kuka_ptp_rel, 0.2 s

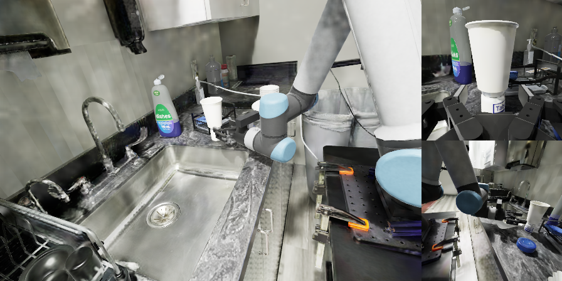R joints -210 -66 133 -68 93 -179, 555 -178 79, 84 -54 0, -54 -84 -1, 73. Camera 275 530 421, 39 -80 -46, -92 -36 -15

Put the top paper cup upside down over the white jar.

PTP_REL {A1 0.02, A2 0.03, A3 -0.10, A4 0.07, A5 0.04, A6 -0.09}
GRIP(73.4)
